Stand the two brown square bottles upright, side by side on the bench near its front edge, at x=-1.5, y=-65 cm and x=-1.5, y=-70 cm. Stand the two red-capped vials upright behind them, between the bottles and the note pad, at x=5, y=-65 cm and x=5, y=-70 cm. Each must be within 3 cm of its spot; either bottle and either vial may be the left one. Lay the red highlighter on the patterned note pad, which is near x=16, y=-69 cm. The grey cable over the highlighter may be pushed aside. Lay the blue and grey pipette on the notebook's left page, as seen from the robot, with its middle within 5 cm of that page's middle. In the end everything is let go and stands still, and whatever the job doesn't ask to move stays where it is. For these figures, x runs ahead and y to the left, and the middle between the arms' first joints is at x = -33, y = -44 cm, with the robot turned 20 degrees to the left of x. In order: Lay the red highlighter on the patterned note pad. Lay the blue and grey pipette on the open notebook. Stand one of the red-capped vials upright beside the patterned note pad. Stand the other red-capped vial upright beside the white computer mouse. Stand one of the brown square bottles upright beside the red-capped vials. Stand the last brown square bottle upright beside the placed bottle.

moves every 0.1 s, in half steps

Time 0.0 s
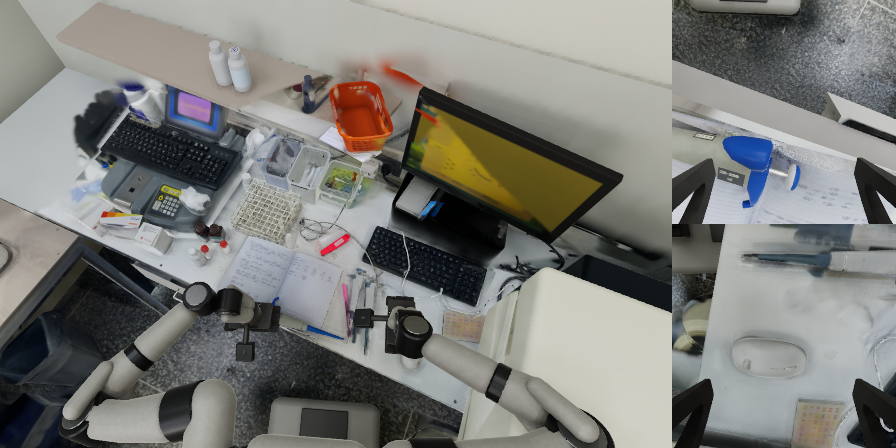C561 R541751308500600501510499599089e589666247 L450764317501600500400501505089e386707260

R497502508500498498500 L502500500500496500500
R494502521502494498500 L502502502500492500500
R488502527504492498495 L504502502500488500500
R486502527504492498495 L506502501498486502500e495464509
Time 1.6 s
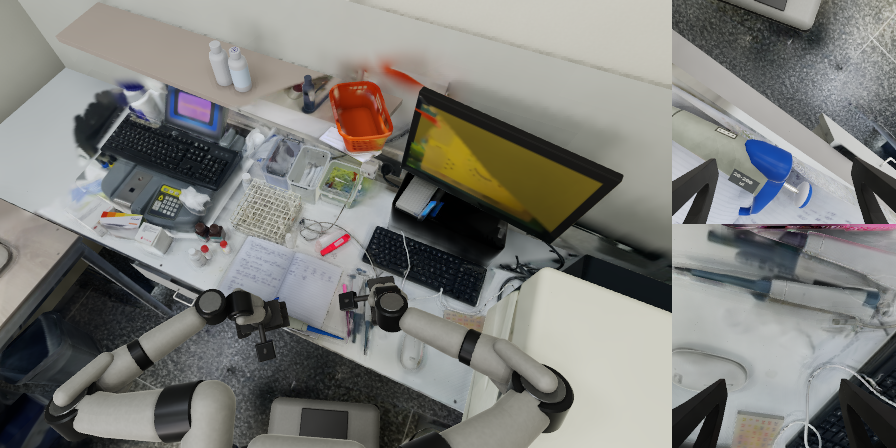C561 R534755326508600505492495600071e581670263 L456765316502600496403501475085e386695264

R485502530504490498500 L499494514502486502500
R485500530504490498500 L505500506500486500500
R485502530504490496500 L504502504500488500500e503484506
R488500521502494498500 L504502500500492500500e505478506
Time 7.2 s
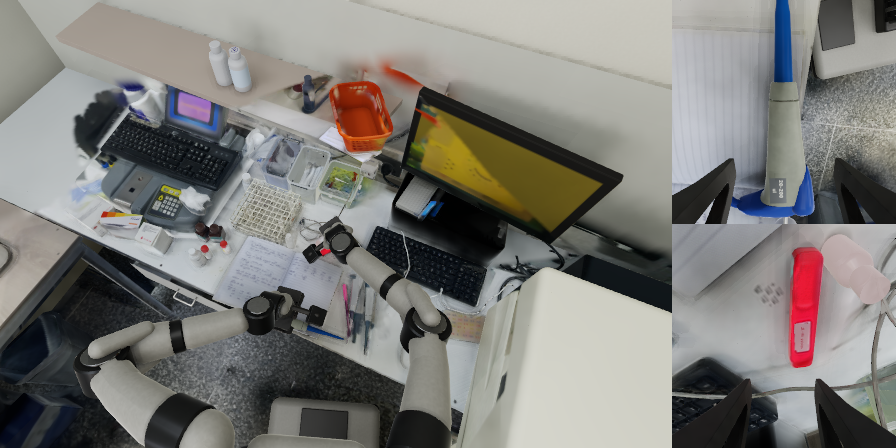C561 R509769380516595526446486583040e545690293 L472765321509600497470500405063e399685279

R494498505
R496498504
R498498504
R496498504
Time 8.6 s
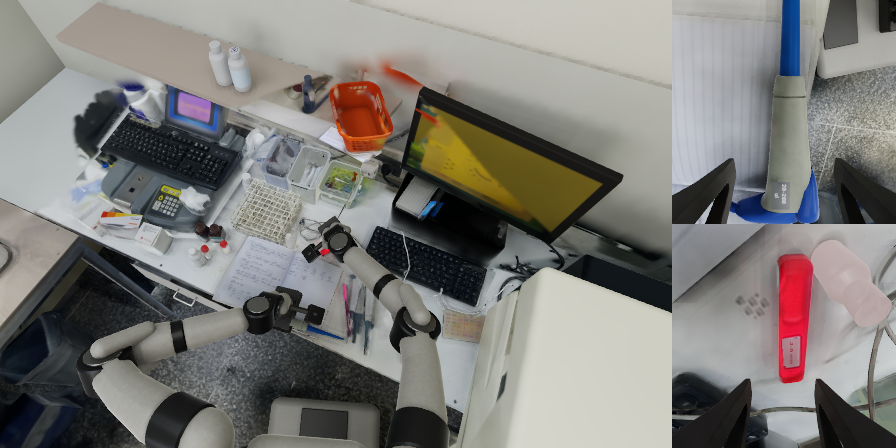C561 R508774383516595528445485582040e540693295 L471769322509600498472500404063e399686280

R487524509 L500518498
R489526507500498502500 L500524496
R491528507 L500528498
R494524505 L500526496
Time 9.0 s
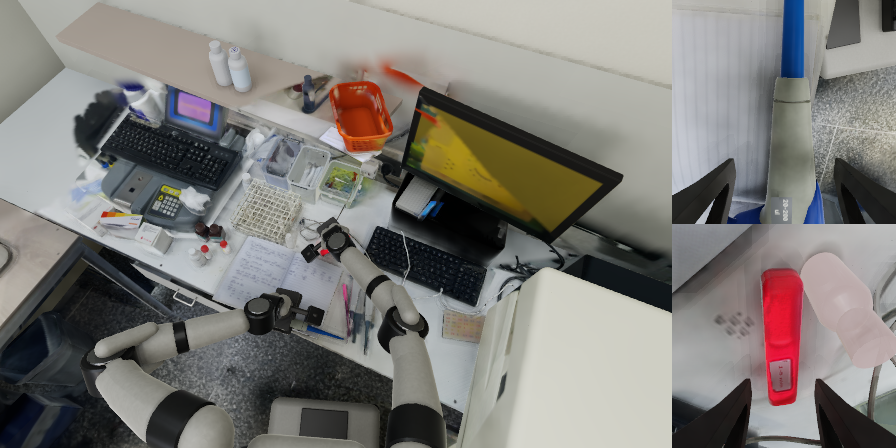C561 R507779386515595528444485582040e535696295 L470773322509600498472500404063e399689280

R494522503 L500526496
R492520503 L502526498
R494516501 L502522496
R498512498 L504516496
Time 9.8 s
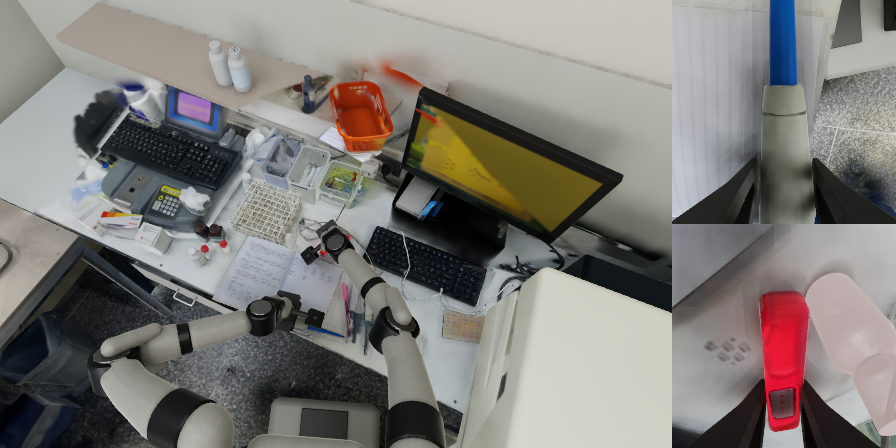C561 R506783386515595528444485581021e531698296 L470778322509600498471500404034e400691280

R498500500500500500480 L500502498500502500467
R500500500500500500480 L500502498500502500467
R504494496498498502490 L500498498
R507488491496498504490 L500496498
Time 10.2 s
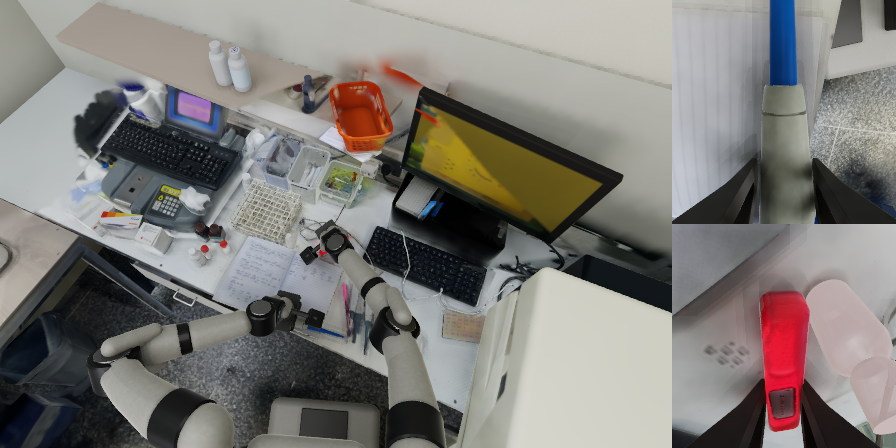C561 R504783385512595527444484581021e532698296 L470778322509600498471501404034e400691280

R509480485495498509490 L500488498
R516474482493500509490 L500482498
R510476483492500505490 L496480498
R496482482494500503490 L498476498
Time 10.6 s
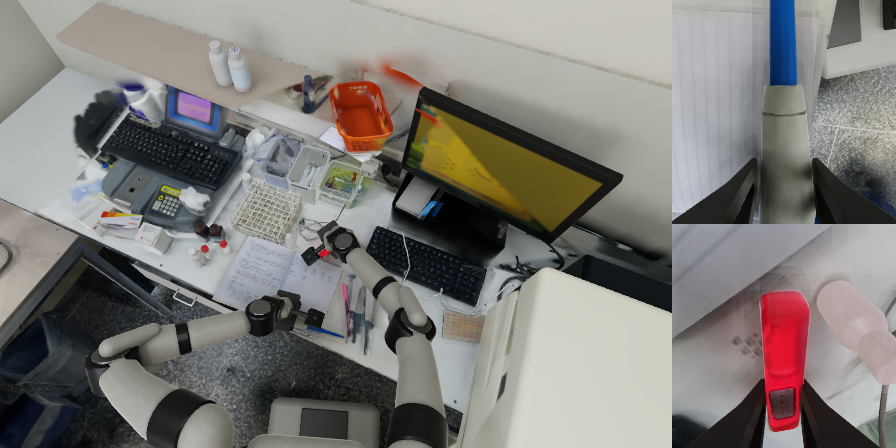C561 R504780382506597524444484581021e539696295 L470776322509600498470500405034e400690280

R484488479 L498478500
R489490485496500502490 L498482500
R501480494 L498484500
R512472497 L498482498
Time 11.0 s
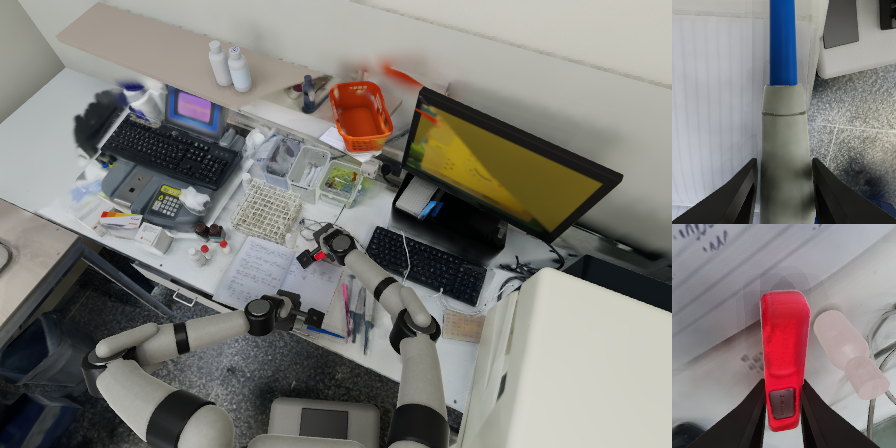C561 R501778379503597522443484581021e541695294 L471774321509600497470500405034e399689280

R506464497 L498482500
R502464498 L496480502
R504474496 L498484502e502480502
R512474495 L498484504e502480502
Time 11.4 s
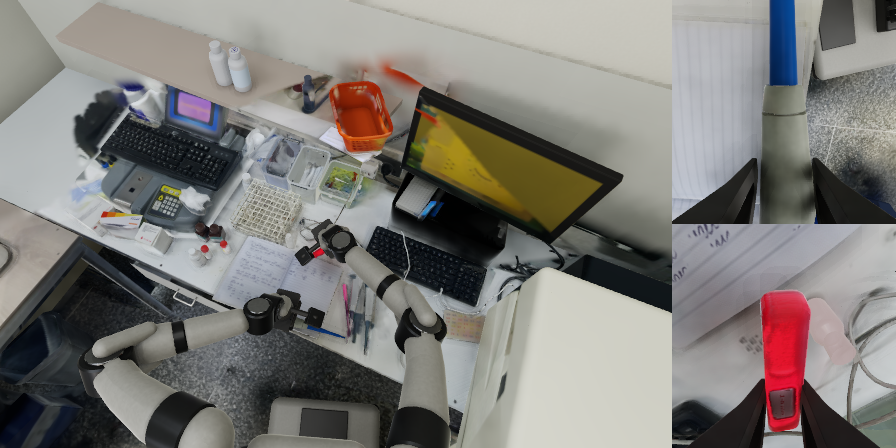C561 R500772379503597522443483580021e543692294 L471771321509600497470500405034e399687280

R513474493500502496490 L499486506
R514470495 L498492502
R512472495500502496490 L498492500
R512474495 L498492500
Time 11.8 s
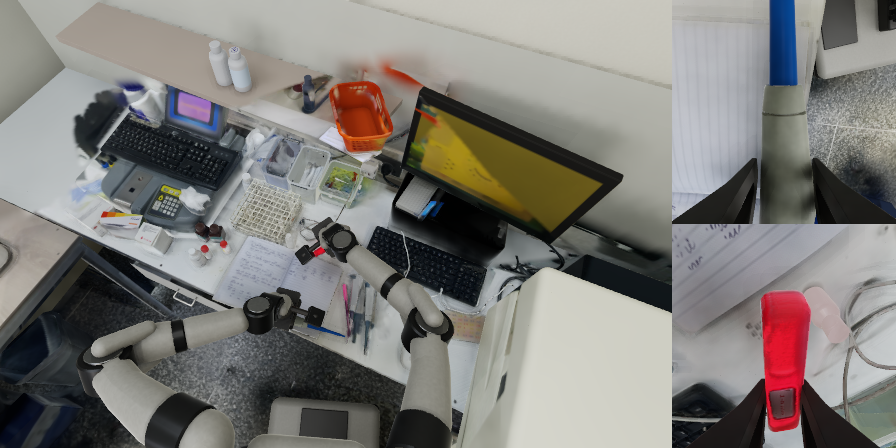C561 R501767378504597523443483580021e546690293 L471770322509600497470500405034e399685280

R512478495500504496490 L498492502
R512478495 L496492502
R509480493 L496492502
R510482495500502496490 L496492500
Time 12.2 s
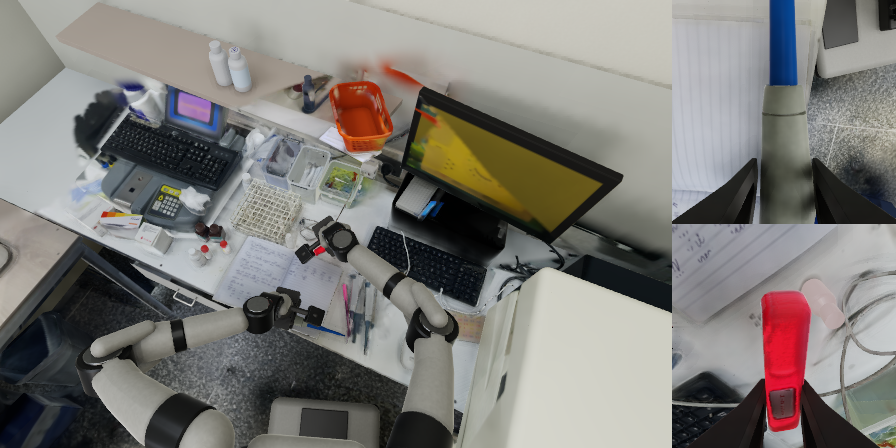C561 R502764377505597524443483581021e547688293 L471769322509600498470500405034e399685280

R512486495 L496492500
R510486495 L498492500
R510486495 L498492500
R510486495 L498494498e502484502
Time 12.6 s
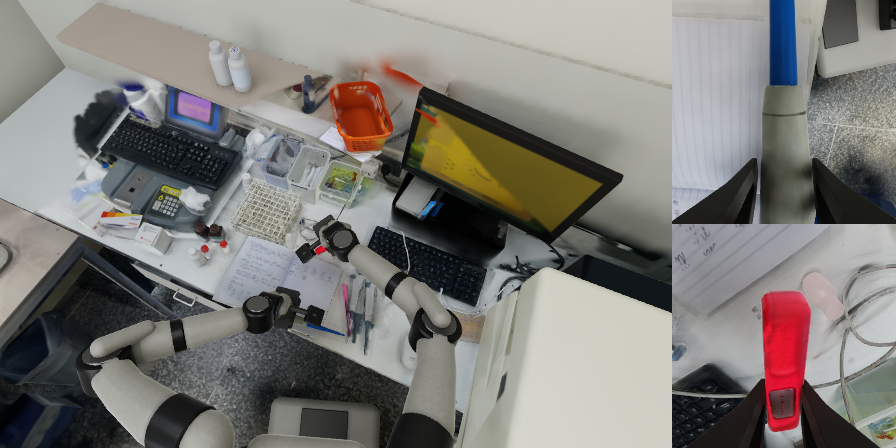C561 R502762377506597524443483581021e548686292 L471769322509600497470500405034e399684280

R509488493500502496490 L498494498e504484502
R507488493 L498492504
R508486495 L499494506
R510486495
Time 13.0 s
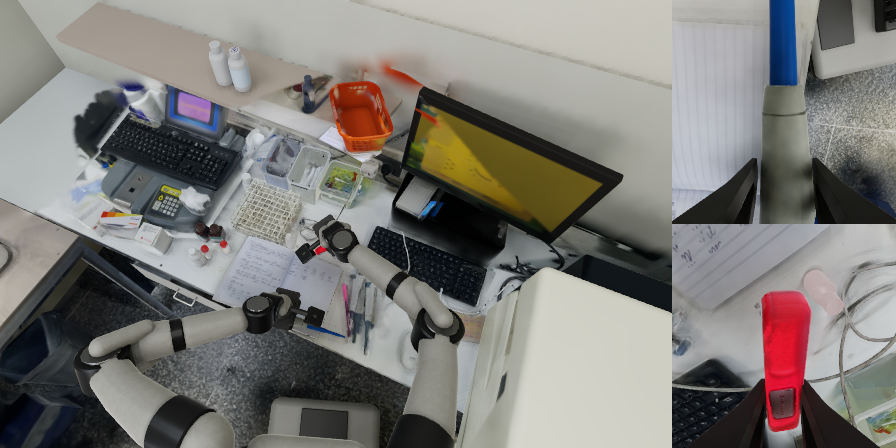C561 R503760376507597525443483581021e549685292 L471768321509600497470499405034e400683280

R510486495
R510488495500502496490 L500498500
R510486495
R507488493 L500498500
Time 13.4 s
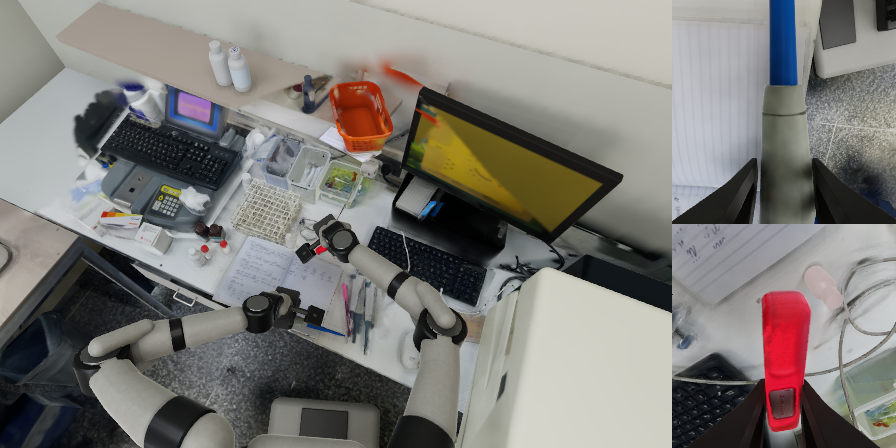C561 R503758376508596526443483580021e550684292 L471767321509600497470500405034e400682280

R508490495
R508496497
R508498497
R506498495
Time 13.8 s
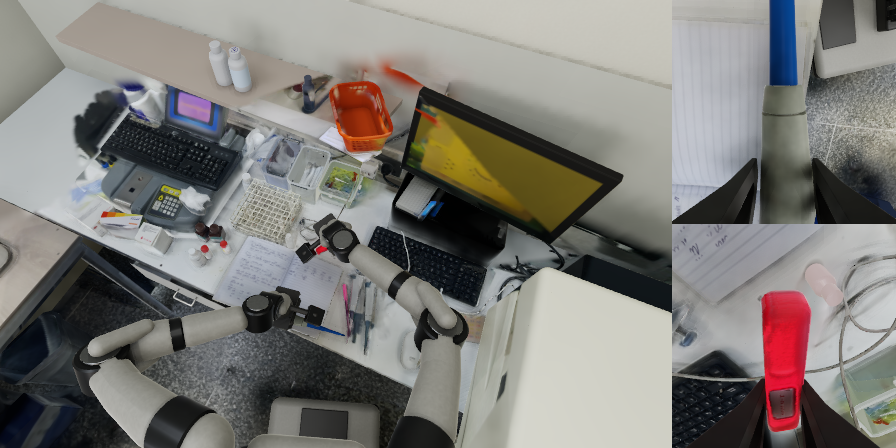C561 R503758376508596525443484581021e550683291 L471767321509600497470500405034e400682280

R506496497
R504498500
hold
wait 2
R502500498e502498500
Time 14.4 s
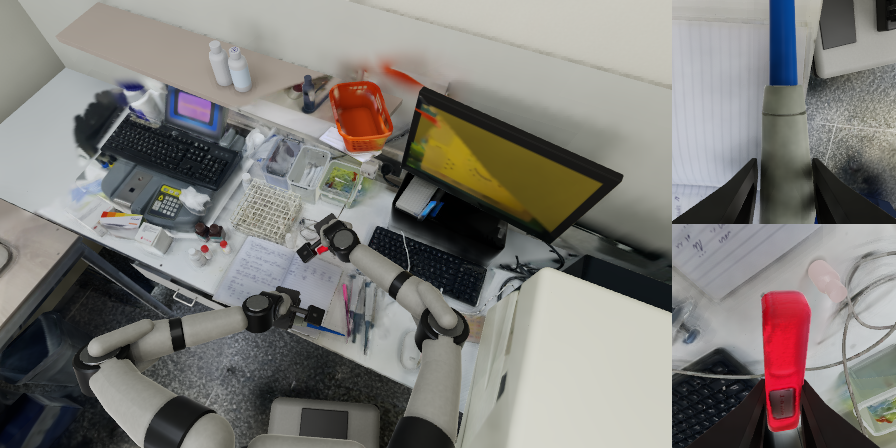C561 R504757375509597525444484581021e551683291 L471767321509600497470500405034e400682280

R509502493500504500490e504492498
R521506486498508500490e507484493
R533506483496512500490e511476491
R547504482496516502490e513468487
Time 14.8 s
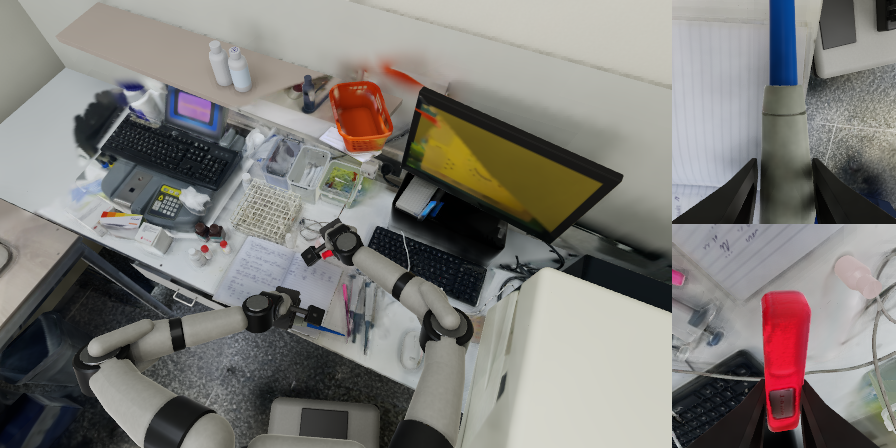C561 R509760371510598520449488585021e552679290 L471767321509600497470500405034e400682280

R560504476498522500490e516460482
R578504471498526498490e518456480
R589502466498530498490e520454476
R607498462498538496490e522450472
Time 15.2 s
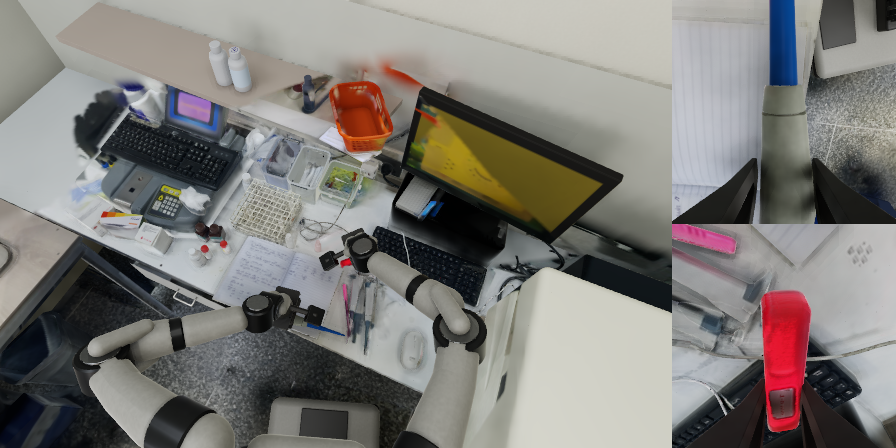C561 R525762362515598512468493594021e555671286 L471767321509600497470500405034e400682280

R620492455497542494490e521448468
R626488448499544492490e521448464
R631482444501548492490e520450460
R633478438503550490490e518452458
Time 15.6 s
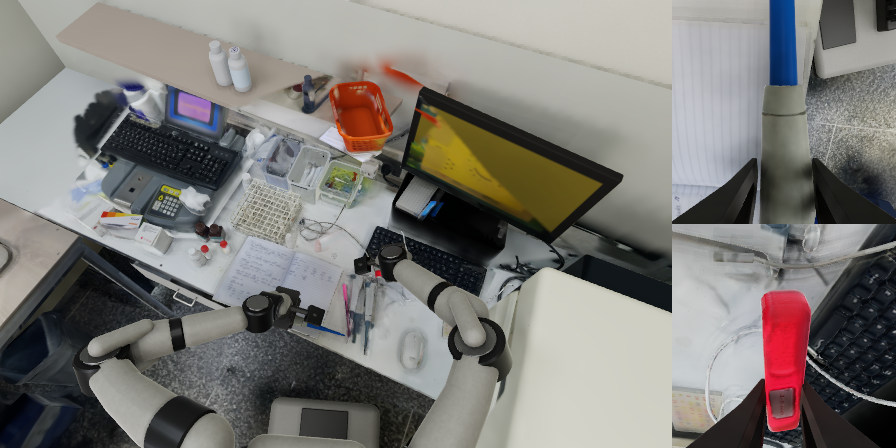C561 R551761349523597502501498600021e559661279 L471767321509600497470500405034e400682280

R632474434503550488490e518454458
R622472431503548490490e516458458
R612472429503546490490e514462459
R600472431503542490490e512466461
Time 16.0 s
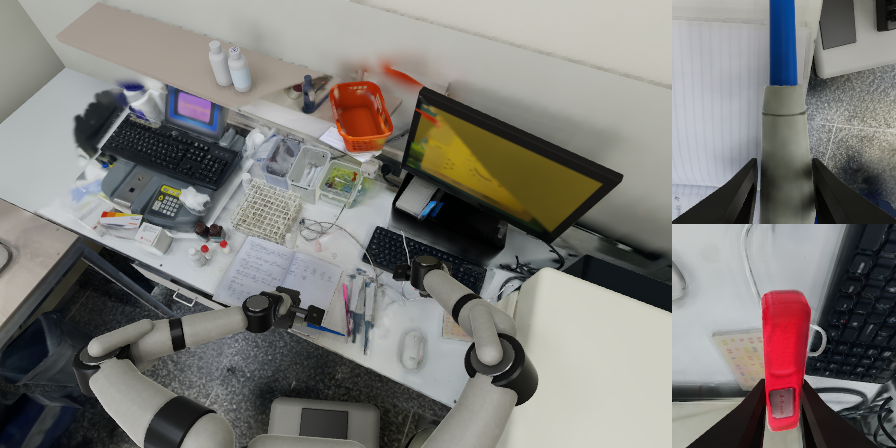C561 R576757333529595492535497593021e563653271 L471767321509600497470500405034e400682280

R581474436503536490490e509472465
R563478446503528492490e507478471
R545484462503520494490e506484477
R528488479504512496490e505490486
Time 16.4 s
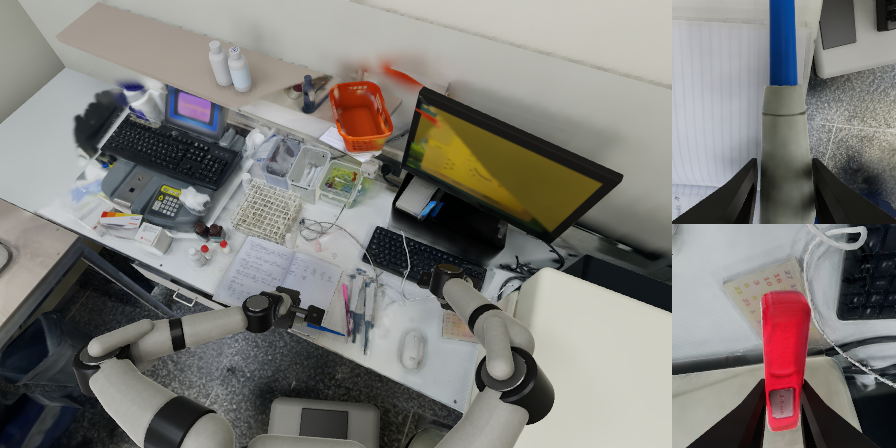C561 R588753322532594486553495585021e564649266 L471767321509600497470500405034e400682280

R512494495e501496494
hold
hold
hold
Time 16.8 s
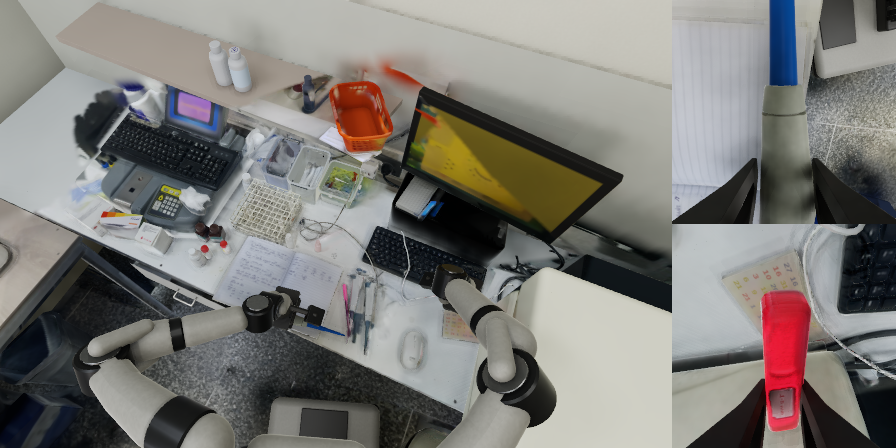C561 R588753321532594486553494584021e564649265 L471767321509600497470500405034e400682280

hold
hold
hold
R502512498 L496500502500496500490
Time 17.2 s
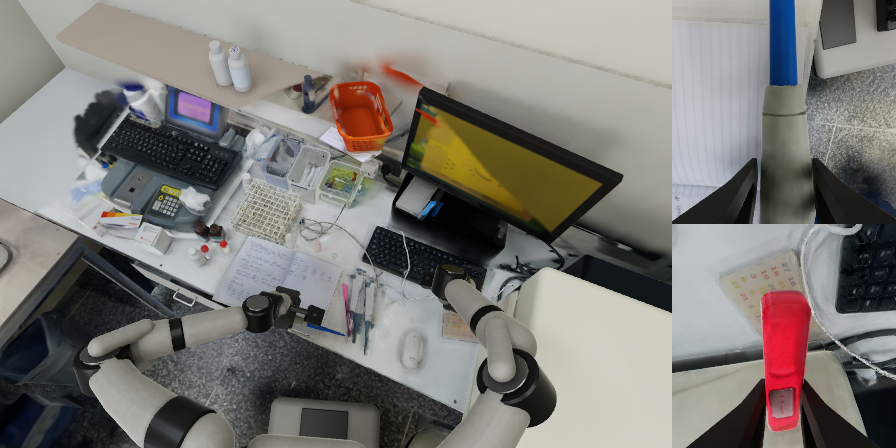C561 R589753322532594487553493584021e564649265 L471767321509600497470500405034e400682280

R504522498 L491502507500494500490
R506530495 L485504511498490498490
R505536493e524528504 L480502520500484498490
R508534495e526530504 L478502520500484500490
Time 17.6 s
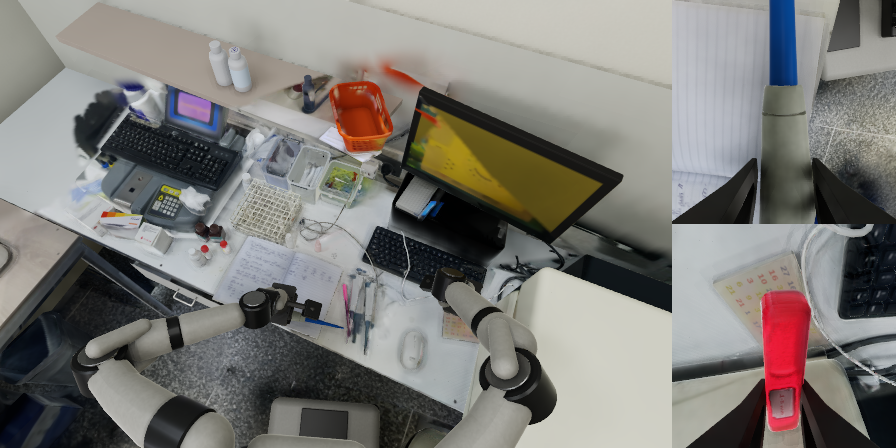C561 R590757322532594488553492584021e566652266 L469767324510599498477500403034e399682279

R509530493 L481504512498486500490
R507532491 L480502518500484498490
R508532495 L476502522500482498490
R508532497 L472504521500480500490
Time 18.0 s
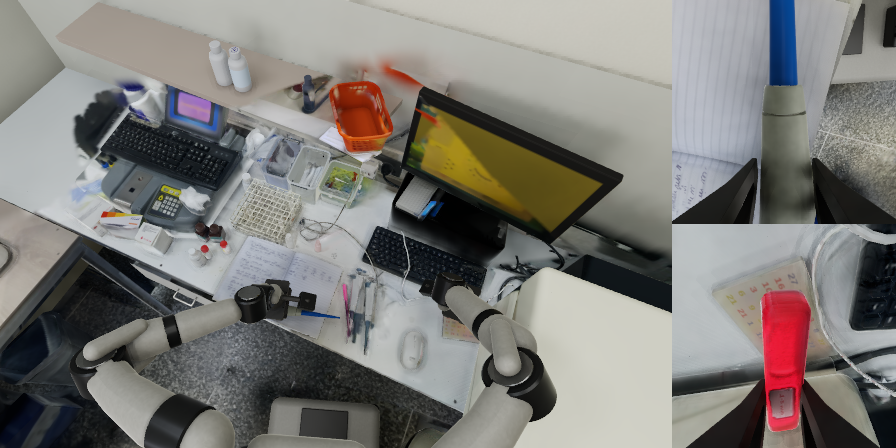C561 R591763320532594487554494584021e569656267 L465767328512599499487500401034e398683279

R510530499 L474504520500482500490
R506530499e514526505 L476504520500482498490
R504530502e514526505 L474504522500480498490
R510532495 L472504521498480500490
